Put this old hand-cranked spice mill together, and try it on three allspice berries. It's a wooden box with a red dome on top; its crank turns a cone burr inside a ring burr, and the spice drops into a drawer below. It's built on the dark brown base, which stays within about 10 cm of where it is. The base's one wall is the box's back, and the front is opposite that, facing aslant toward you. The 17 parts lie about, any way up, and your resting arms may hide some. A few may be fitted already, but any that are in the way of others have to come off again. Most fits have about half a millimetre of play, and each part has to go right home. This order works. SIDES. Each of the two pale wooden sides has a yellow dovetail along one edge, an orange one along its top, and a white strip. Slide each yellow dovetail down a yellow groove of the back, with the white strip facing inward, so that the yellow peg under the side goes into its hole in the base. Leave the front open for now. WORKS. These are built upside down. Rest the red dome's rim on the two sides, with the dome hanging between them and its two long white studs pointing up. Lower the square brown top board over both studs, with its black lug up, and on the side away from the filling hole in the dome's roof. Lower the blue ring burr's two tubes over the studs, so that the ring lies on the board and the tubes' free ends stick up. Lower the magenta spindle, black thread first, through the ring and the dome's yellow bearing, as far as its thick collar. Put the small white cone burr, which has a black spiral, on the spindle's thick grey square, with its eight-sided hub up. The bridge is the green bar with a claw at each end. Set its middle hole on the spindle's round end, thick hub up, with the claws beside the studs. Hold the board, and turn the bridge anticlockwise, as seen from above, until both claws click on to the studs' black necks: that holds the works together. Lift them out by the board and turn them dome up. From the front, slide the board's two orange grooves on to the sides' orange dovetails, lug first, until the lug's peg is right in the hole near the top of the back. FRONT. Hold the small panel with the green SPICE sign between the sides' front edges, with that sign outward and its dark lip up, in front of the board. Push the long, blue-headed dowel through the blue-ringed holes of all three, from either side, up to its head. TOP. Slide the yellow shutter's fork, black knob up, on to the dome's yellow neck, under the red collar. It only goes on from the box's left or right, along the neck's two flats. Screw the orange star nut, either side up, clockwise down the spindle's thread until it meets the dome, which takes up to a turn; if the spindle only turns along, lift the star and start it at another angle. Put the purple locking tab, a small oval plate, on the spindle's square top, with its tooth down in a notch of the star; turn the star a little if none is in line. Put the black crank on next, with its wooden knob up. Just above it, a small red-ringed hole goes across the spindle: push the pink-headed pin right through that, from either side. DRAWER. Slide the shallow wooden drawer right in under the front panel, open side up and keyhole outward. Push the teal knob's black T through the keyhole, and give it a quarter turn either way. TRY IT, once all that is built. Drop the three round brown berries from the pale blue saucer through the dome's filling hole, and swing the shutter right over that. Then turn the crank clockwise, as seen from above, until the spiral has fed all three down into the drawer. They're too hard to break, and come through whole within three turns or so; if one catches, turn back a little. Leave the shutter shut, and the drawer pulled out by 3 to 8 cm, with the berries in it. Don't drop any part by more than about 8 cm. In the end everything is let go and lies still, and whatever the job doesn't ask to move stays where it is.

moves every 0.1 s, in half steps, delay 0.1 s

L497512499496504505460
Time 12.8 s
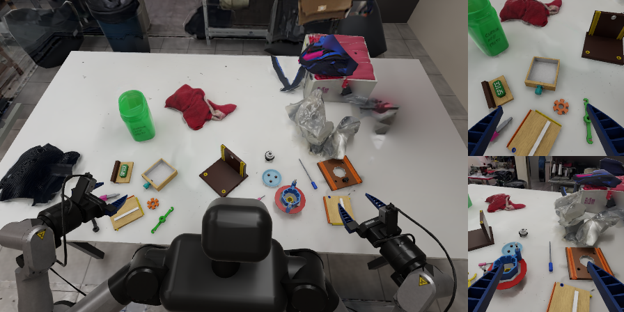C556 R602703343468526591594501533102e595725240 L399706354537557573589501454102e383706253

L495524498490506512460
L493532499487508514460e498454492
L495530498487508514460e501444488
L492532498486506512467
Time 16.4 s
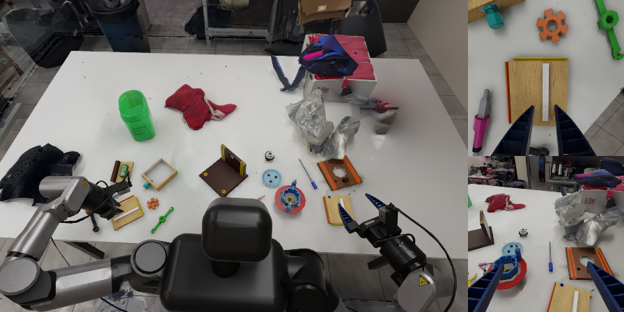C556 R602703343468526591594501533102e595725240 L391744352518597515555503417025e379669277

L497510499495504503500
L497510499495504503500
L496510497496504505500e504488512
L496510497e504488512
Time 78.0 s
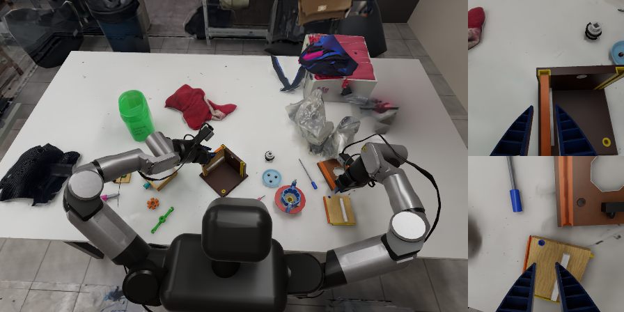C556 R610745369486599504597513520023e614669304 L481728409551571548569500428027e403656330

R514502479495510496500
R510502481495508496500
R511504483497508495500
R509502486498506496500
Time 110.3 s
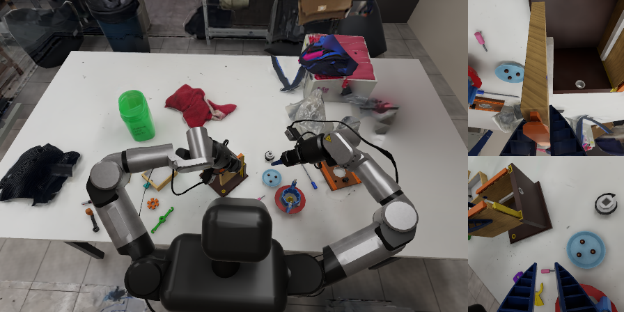C556 R542720388442578522578546543022e609668314 L506722392539585536431501572012e417660343

L500508500
L499510498
L499510498
L500510500
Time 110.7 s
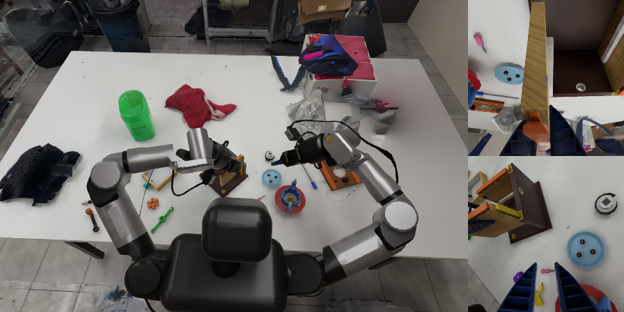C556 R542720388442578522578546543022e609668314 L506723392539585536431501572012e417661343

L500510500
L500508500
L499508498
L499510498
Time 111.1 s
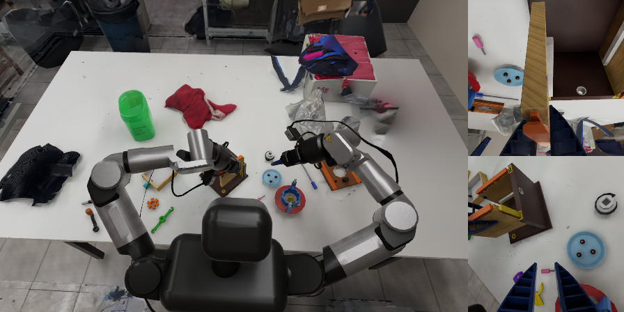C556 R542720388442578522578546543022e609668314 L506725392538585536431501572012e417661344

L500512500
L500512500
L500508500
L499508498
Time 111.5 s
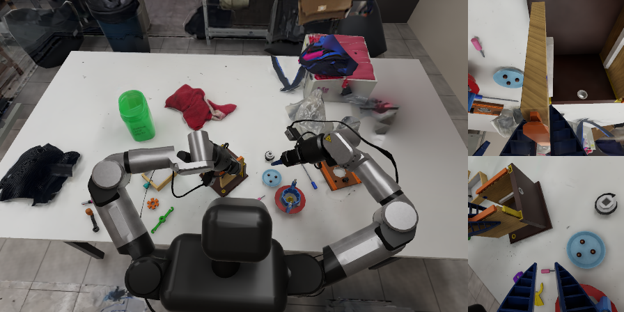C556 R542720388442578522578546543022e609668314 L506727392539585536431501572012e417662344

L499510498
L500510500
L500510500
L500508500
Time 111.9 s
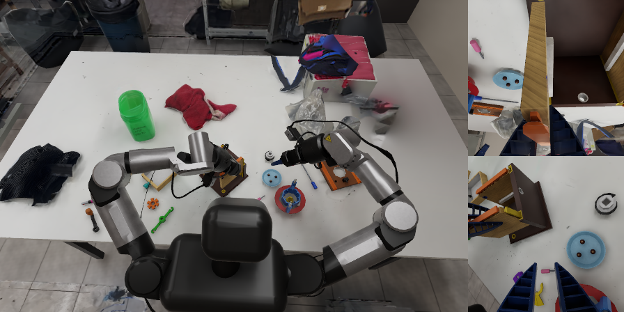C556 R542720388442578522578546543022e609668314 L506728392539585536431501572012e417662344

L499508498
L499510498
L500512500
L500512500
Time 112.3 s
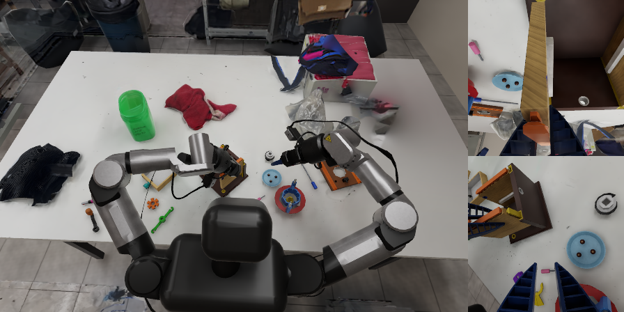C556 R542720388442578522578546543022e609668314 L506729392539585536431501572012e417662344

L500508500
L499508498
L499510498
L500510500
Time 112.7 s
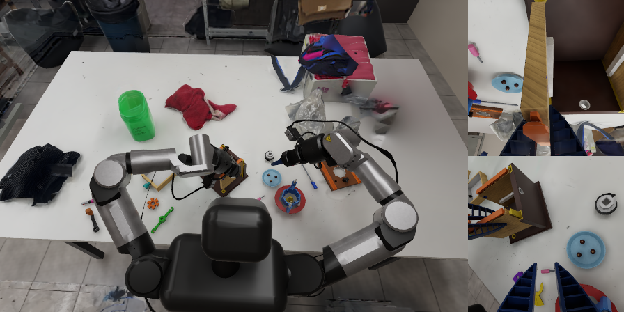C556 R542720388442578522578546543022e609668314 L506731392539585536431501572012e417663345

L500510500
L500508500
L500510500
L500512500
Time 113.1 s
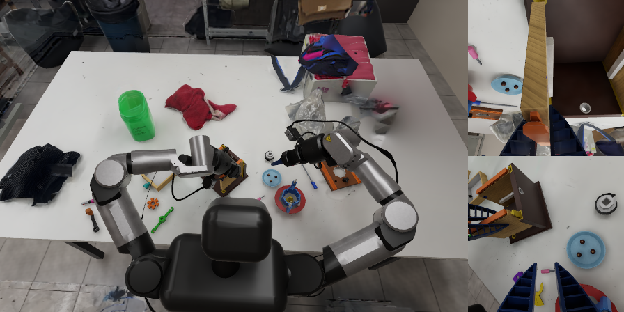C556 R542720388442578522578546543022e609668314 L506732392539585536431501572012e417663345

L500512500
L500512500
L500510500
L499512498
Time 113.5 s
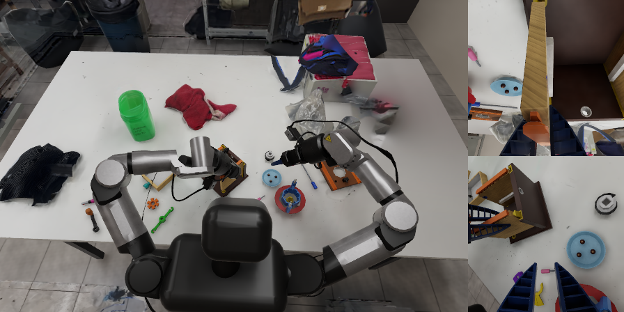C556 R542720388442578522578546543022e609668314 L506734392539585536431501572012e417664345

L499514498
L500514500
L500512500
L500510500
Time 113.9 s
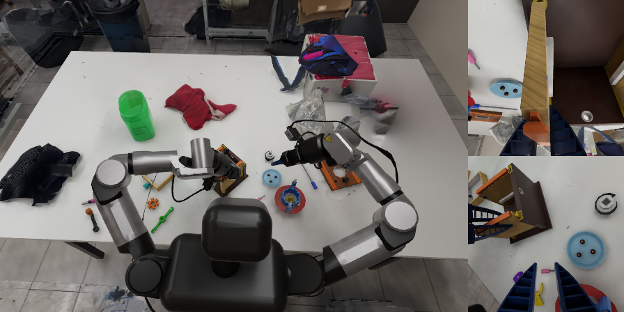C556 R542720388442578522578546543022e609668314 L506735392539585537431500572012e417664346

L500512500
L499514498
L499514498
L500514500
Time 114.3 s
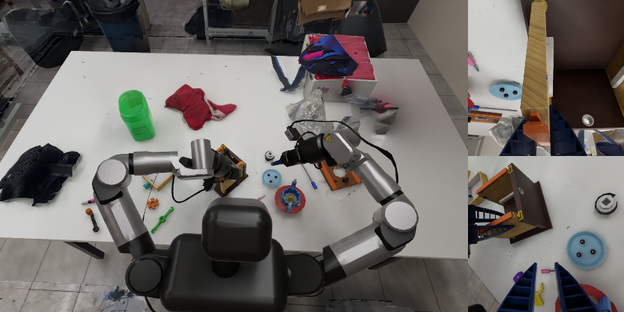C556 R542720388442578522578546543022e609668314 L506737392539585537431501572012e417665346

L500510500
L500510500
L499512498
L499514498
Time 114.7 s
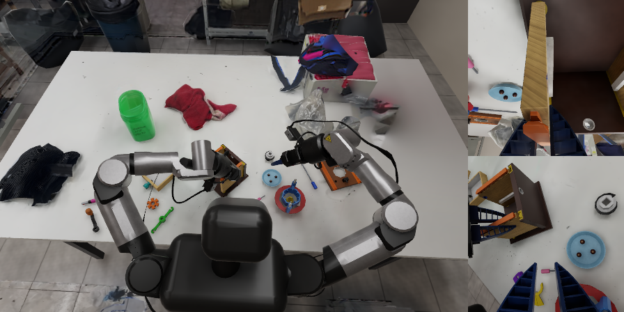C556 R542720388442578522578546543022e609668314 L506738392539585537431501572012e418665346

L500514500
L500510500
L499506498
L499504498
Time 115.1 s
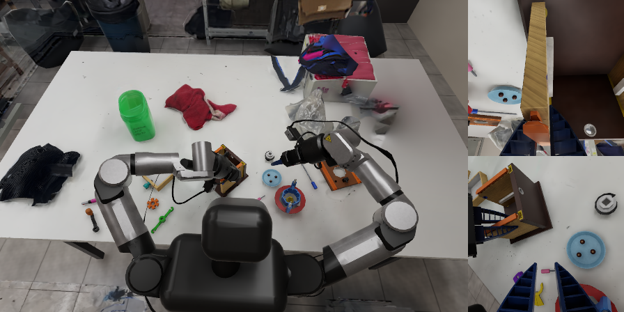C556 R542720388442578522578546543022e609668314 L506740392539585536431500572012e418666347

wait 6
L500504500500500500516
L500504500500500500516
L499502498500500500513
hold
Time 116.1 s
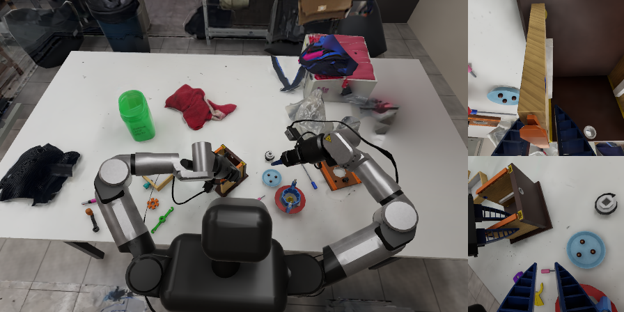C556 R542720388442578522578546543022e609668314 L506740392538585536431501572026e418666347

hold
hold
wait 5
R509498491499500494540 L497490499
R517494480500500487540 L495480496
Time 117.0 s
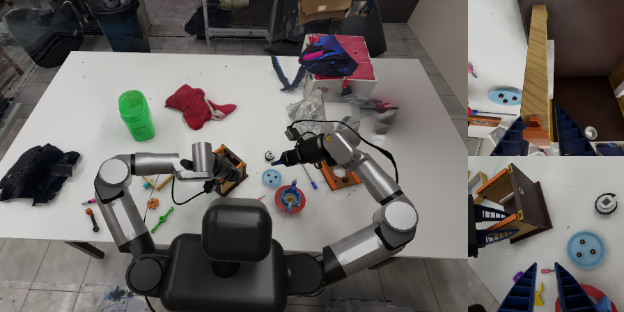C556 R543720388442579522578545543028e609667314 L506740392539585536431501572027e417666346

R517492477502498483540 L494472494
R517492477502498483540 L494472492
R512494484502500487534 L495480496
R513500486502500490518 L495480496
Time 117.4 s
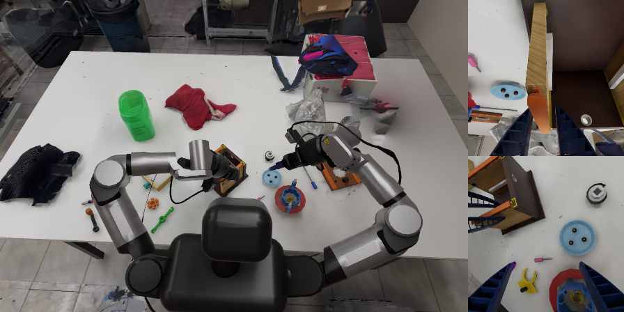C556 R546719383451585522582536543089e609665312 L505735391539585537431501572027e416664345

R517508480501498488505 L494476492
R520510478502498487500 L494472492
R517510477502500487500 L494472492
R519510476501500488500 L493472495
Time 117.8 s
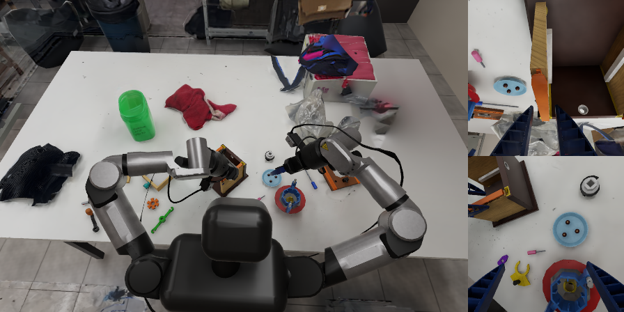C556 R549720380458588523585529545101e610665309 L504731389539585536430501572027e415662343

R517510477501500488500 L494472494
R518514479501500488500 L495484496
R517516480501498488500 L499492498
R517518480499500489500
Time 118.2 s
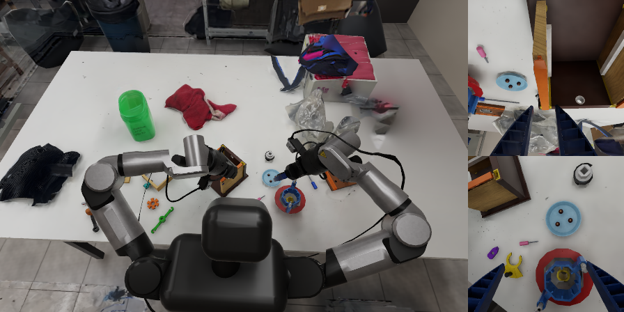C556 R553722375466591523587521545101e611664306 L503727389539585537430501572027e413661342

R517516480499500489500
R517516480501500488500
R516516483501500488500
R514516484500498491500
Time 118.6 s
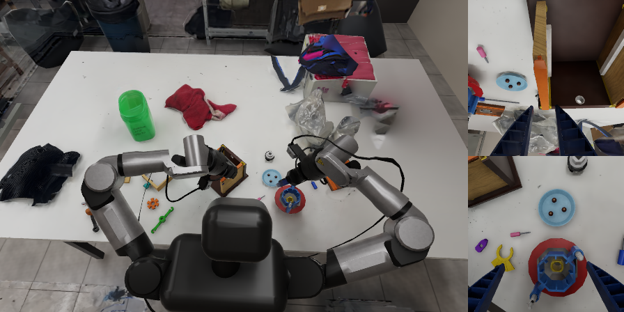C556 R556726372473593523588514545101e612664304 L503727389539585537430501572027e413661342

R510510488
R509512491499500494500
R509514491501500493500
R508516489501500493500
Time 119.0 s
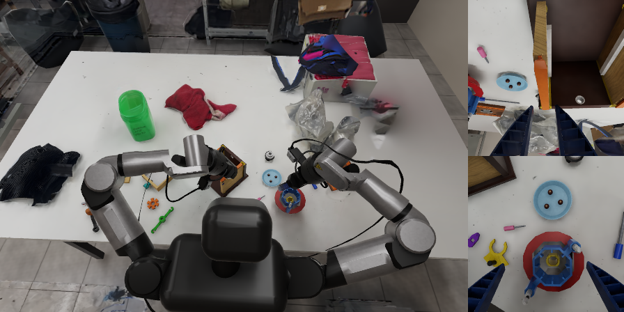C556 R558727370476594523588511546101e612664303 L503727388539585537431501572027e413661342

R507514492499500494500
R505512493
R505510493500500496500
R508510494500500496500
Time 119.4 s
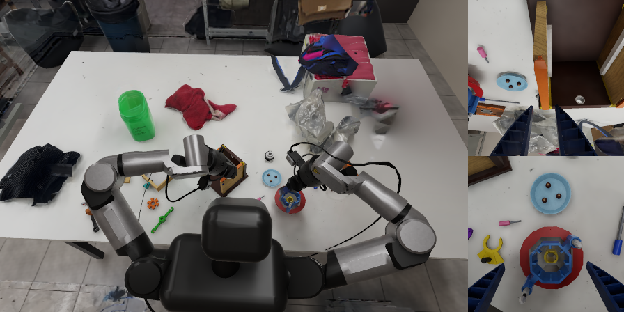C556 R559730368481595523588507546101e613664302 L503727388539585536431501572027e413661342

R506510494500500496500
R506510494
R505510493500500496500
R506510494
